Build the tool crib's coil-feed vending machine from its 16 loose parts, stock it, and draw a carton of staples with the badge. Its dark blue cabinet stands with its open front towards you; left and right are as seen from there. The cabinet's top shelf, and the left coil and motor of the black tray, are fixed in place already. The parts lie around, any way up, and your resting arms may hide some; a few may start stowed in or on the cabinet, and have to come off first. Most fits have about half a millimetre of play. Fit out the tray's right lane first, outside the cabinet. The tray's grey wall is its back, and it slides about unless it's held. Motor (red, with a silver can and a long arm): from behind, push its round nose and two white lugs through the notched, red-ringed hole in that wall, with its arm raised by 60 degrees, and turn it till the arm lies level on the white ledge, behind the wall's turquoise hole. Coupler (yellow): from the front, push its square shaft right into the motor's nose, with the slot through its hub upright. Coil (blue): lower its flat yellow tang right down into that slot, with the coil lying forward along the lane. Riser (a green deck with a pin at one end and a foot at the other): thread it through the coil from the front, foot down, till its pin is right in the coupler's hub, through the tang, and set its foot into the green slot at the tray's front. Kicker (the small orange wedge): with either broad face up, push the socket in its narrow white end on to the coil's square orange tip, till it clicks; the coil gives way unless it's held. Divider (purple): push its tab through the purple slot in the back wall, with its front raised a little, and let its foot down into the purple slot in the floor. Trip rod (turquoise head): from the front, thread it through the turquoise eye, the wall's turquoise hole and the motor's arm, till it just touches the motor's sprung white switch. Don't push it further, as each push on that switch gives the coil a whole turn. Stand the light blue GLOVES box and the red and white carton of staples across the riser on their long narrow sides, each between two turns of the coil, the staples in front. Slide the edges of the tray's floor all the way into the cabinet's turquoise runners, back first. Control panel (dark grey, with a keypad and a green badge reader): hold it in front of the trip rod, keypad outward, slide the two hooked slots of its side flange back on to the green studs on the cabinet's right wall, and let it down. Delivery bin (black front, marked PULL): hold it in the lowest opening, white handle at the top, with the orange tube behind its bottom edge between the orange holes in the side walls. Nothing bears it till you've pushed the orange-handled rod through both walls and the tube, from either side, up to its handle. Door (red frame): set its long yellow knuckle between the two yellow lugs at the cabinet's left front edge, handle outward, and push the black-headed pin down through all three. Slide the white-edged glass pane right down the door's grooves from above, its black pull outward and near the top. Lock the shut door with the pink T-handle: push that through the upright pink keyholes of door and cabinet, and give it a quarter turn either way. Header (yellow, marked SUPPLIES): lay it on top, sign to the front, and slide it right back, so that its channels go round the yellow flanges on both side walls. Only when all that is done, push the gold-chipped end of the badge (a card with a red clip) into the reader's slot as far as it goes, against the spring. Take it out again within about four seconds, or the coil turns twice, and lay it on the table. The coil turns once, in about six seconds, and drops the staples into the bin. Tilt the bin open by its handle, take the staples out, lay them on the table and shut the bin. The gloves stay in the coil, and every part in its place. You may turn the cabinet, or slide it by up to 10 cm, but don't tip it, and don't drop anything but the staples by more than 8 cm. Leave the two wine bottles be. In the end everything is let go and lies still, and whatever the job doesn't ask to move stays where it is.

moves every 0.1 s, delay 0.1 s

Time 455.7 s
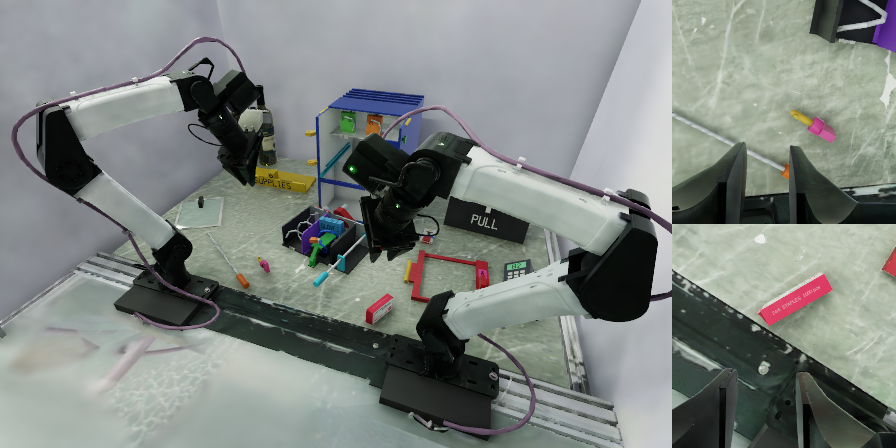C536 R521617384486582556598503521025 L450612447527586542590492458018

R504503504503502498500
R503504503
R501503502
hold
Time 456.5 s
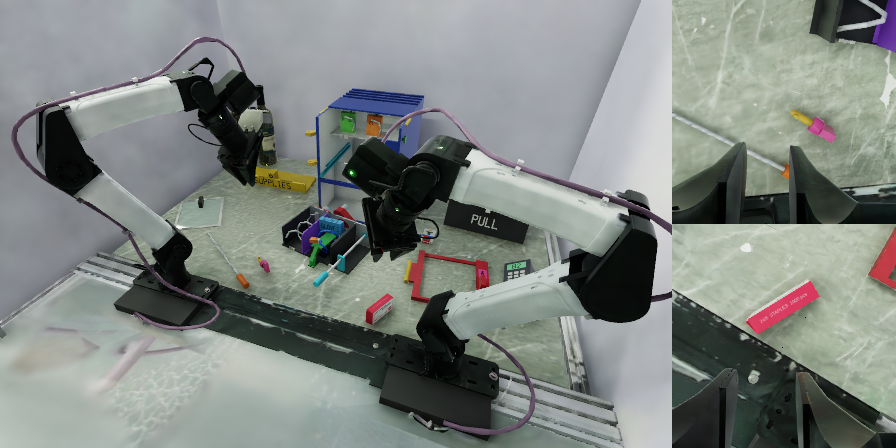C536 R523618385489580559598500519025 L450612447527586542590492458018

hold
hold
hold
R499508499497507501500
R499515498494514501500
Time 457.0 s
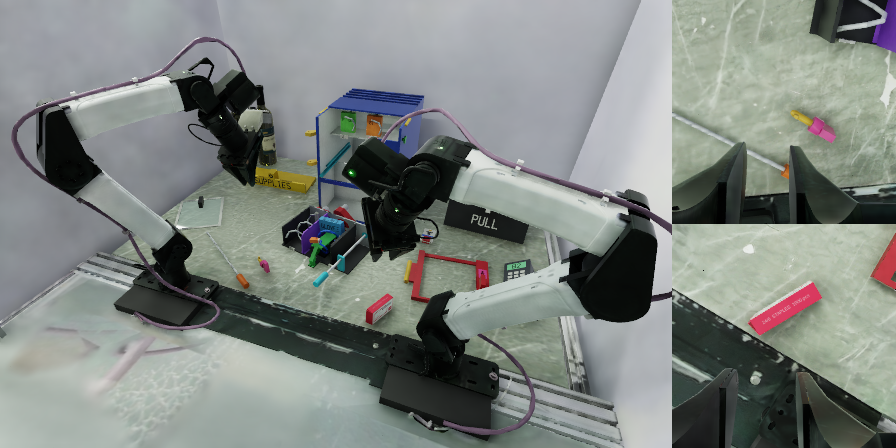C536 R522618385488580559598501519025 L450612447527586542590492458018

R498522498491521501524
R498525498490524501524
R500527498490526502518
R501526497491527503500
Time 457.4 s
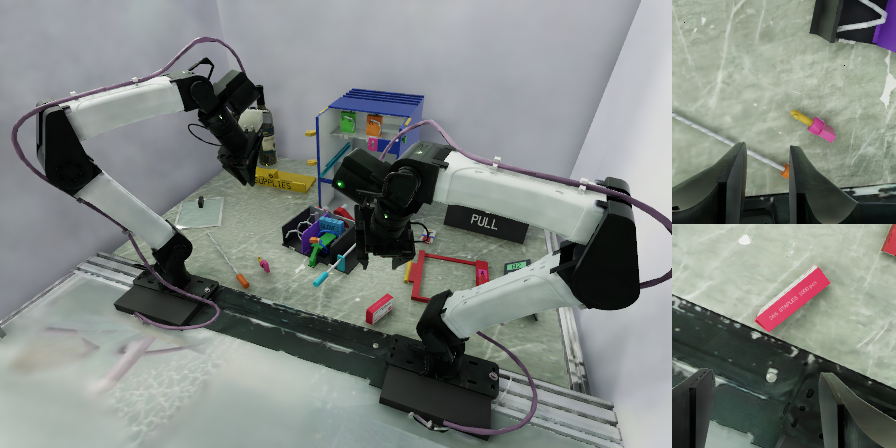C536 R521624385497584554600502502048 L450612447527586542590492458018

R500525497491528504500
R499524497490528504500
R498526496489528504500
R498526495489528504500
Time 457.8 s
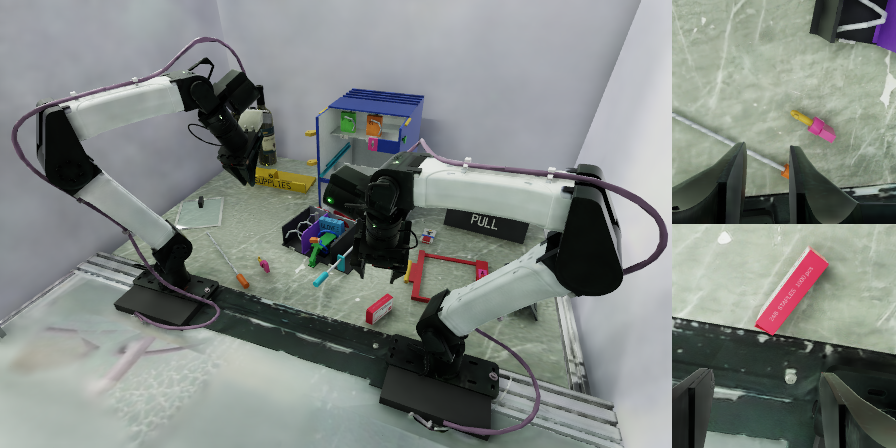C536 R521632385508588547597503478048 L450612447527586542590492458018

R497526494488528505500
R497526493488528505500
R498518494491521504500
R498516493491519504500
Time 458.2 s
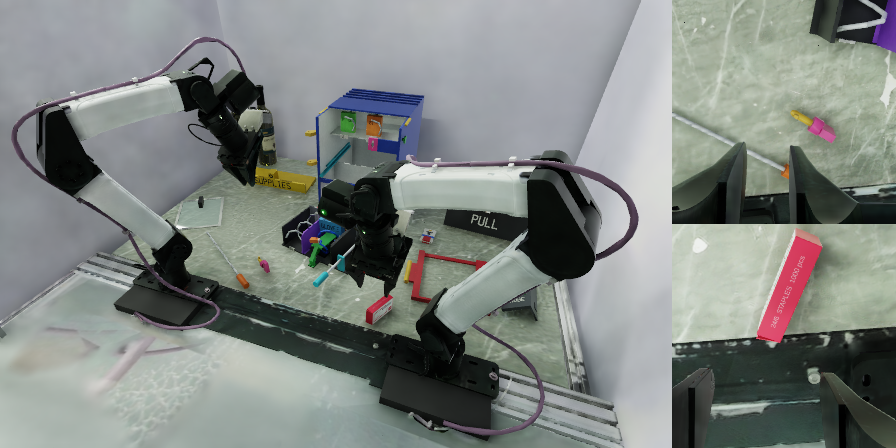C536 R521640385517592536589501454048 L450612447527586542590492458018

R499514493492518503500
R501516493491518502500
R502513492492513501500
R501510493492512501500
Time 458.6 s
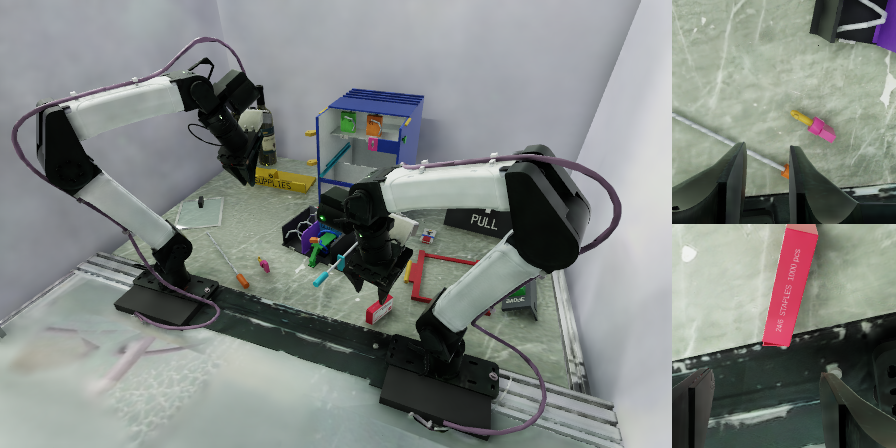C536 R520644385519594529580502441048 L450612447527586542590492458018

R501509493492511501500
R502511493492512501500
R503512492492512501500
R503512491492512501500
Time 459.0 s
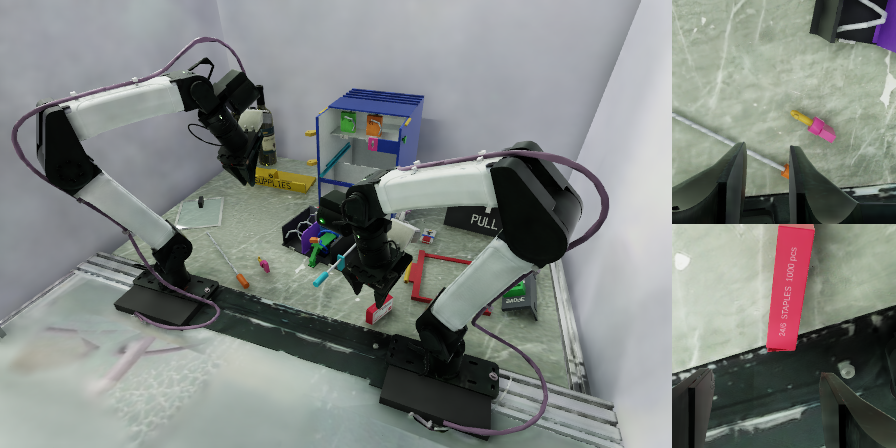C536 R519647385520595524575501433048 L450612447527586542590492458018

R503509492492509500500
R503505492493507500500
R503503492494504500500
R504501492495503500500
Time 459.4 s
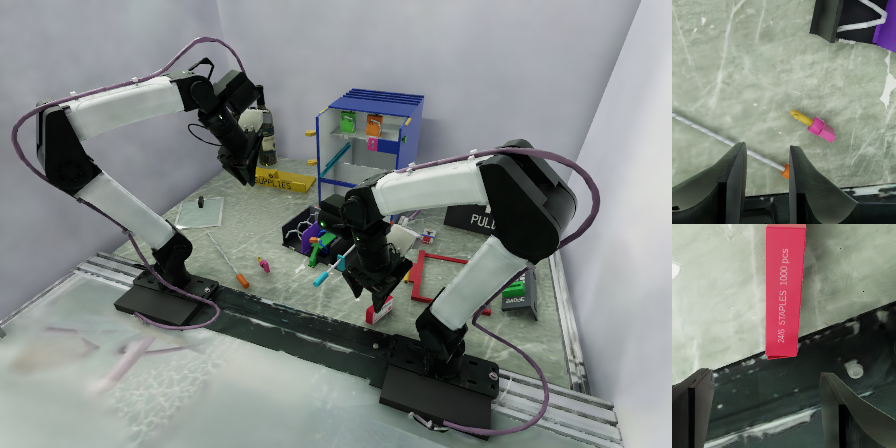C536 R519649384521596521570500428048 L450612447527586542590492458018

R504501492495503499500
R505501492494502499500
R505501493495502499500
R505501494496501499500
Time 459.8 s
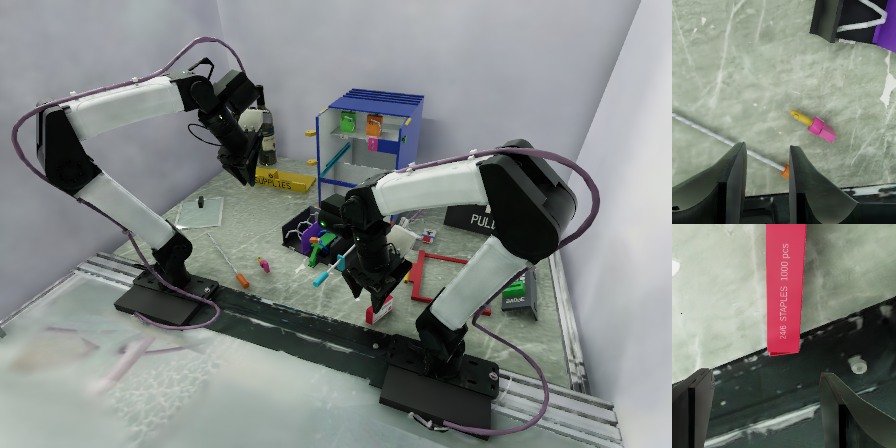C536 R519649384520596519568501427048 L450612447527586542590492458018

R504501495497500498500
R503500496
R503500498
hold
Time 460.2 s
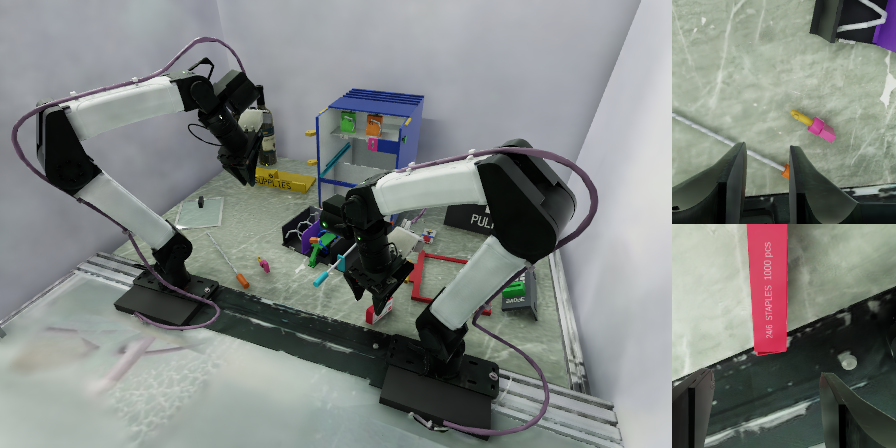C536 R520649383521596516568498426048 L450612447527586542590492458018

hold
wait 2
R501508503
R502515504
R503520506
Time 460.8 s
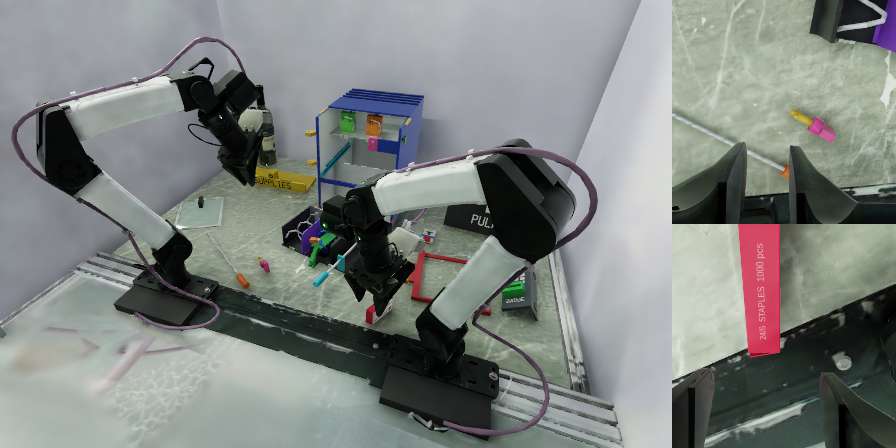C536 R520650382522596515567496426048 L450612447527586542590492458018

R501519507
R498516509502499502500
R497513509503498503500
R496509508503498503500
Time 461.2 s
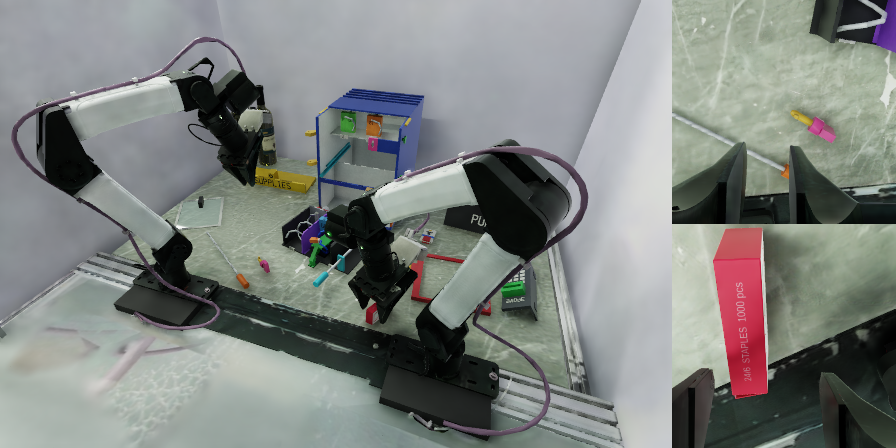C536 R522655382523596514566494425048 L450612447527586542590492458018

R497508507503498502500
R497508507502498502500
R498509506
R499510506
